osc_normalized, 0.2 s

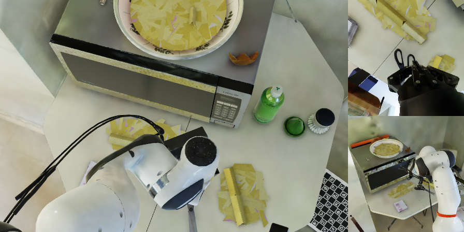R 580 -172 62, -1 0 -100, 70 -71 -1, 7. Camera 372 -212 1218, 31 14 -94, 38 -92 -2

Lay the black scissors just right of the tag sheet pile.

[-0.042, 0.036, 0.006, -0.006, 0.003, 0.229, 0.99]
